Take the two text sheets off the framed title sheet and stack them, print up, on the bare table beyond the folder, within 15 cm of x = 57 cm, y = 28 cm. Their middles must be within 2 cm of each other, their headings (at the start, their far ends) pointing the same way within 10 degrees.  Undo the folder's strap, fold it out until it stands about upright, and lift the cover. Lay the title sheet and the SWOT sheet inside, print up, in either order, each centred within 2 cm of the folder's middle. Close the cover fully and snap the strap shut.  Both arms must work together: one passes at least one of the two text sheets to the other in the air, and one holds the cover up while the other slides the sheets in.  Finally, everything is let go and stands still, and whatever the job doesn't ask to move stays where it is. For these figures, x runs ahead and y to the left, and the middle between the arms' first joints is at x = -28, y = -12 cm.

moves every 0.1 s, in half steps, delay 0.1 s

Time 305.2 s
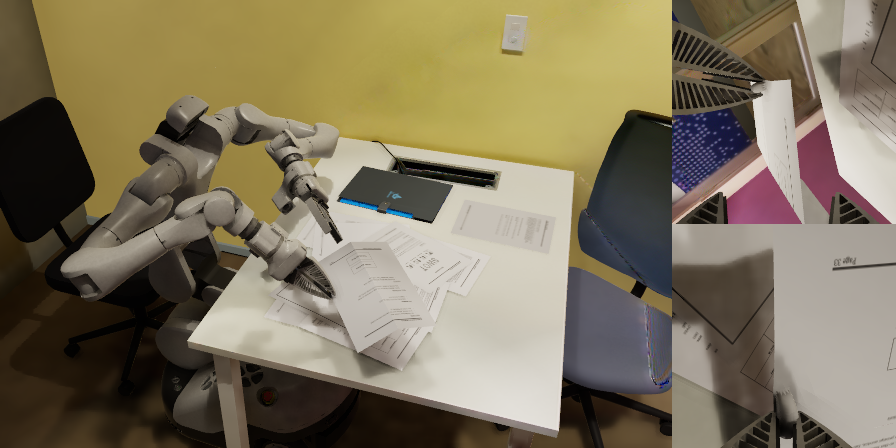C535 R495759548574566487567428516008e360743538 L495743587541530414545576547058e491740736

hold
L507506493500498502495
L511510484499498504495
L514512480499500506500
L512510482
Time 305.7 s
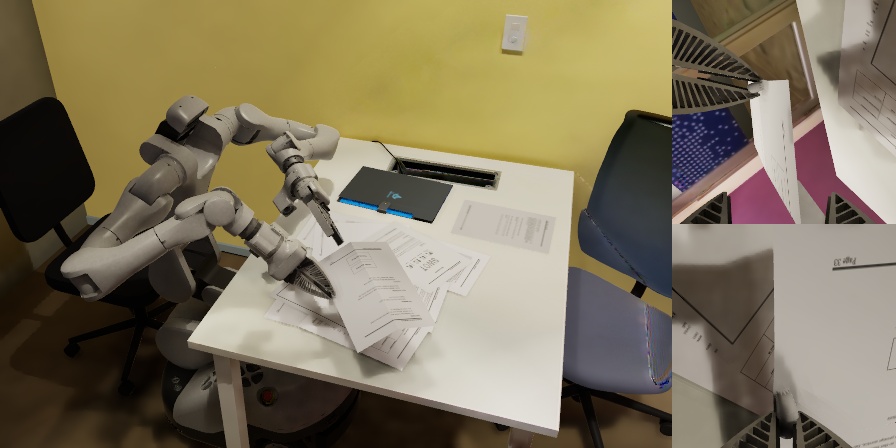C535 R495759548574566487567428516008e360743538 L496744585541530414543577547054e491741734

L509512483499500506500
L505512485e506492489
L504510489e507488493
L510502490497498504500
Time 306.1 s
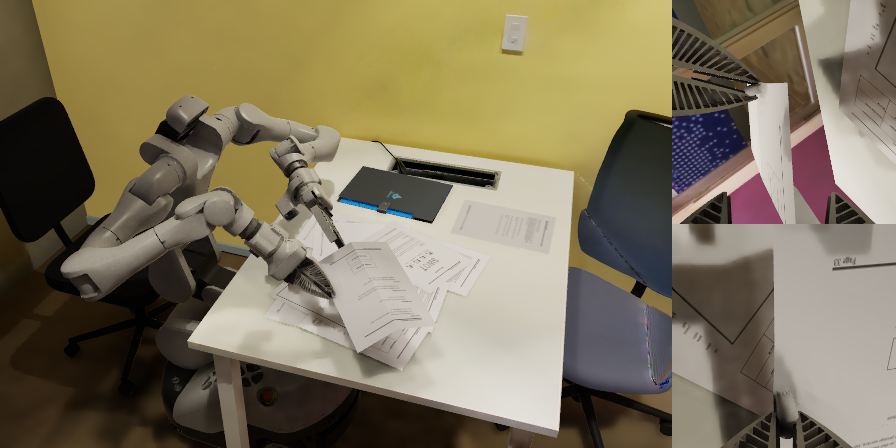C535 R495759548574566487567428516008e360743538 L498746582540531414541578547054e492741732

L508506489
L506508489
L506506491500500502500e505490495
L506506491e505486497
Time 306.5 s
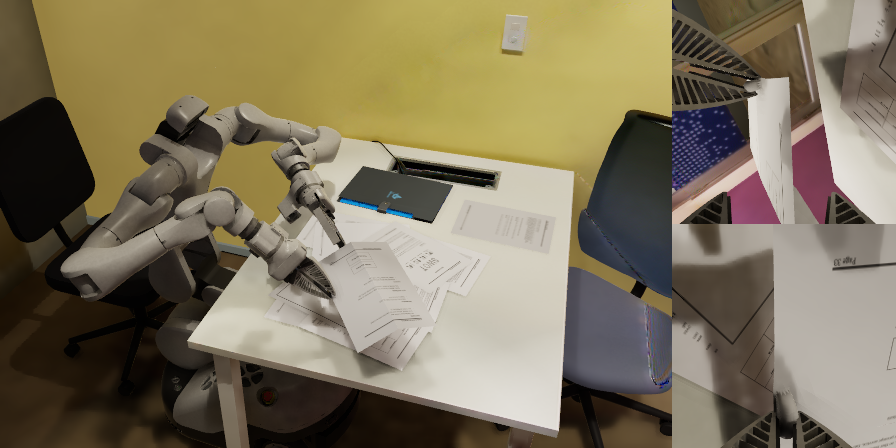C535 R495759548574566487567428516008e360743538 L499747580540530414539579546054e492741731

L507500493500500502500
L505504493499500504500
L505504493
L503504494
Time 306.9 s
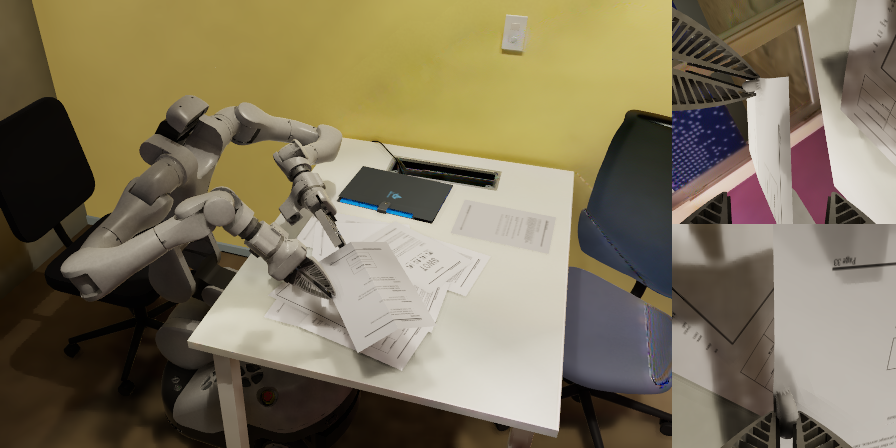C535 R495759548574566487567428516008e360743538 L500748579540530414538580546054e493739730

L501506494
L501506494499500504500
L503506494
L503506494e505490497
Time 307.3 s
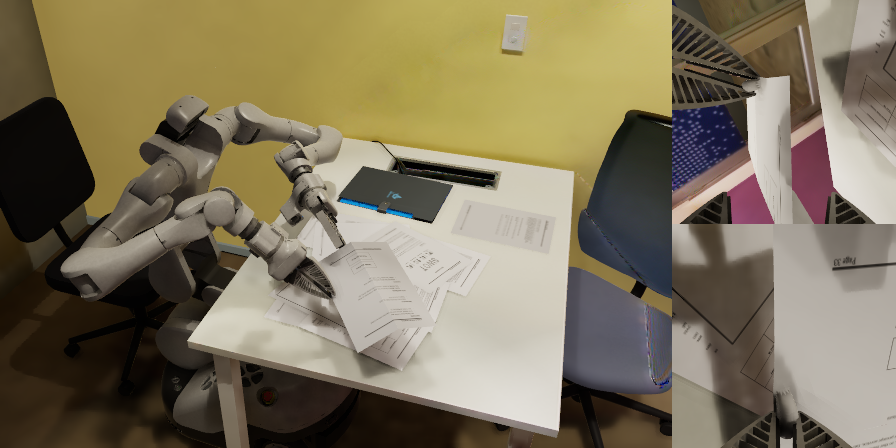C535 R495759548574566487567428516008e360743538 L501748578540530413538581546054e493739729

L503506494e505488495
L507500495
L505504495499498504500
L503506494
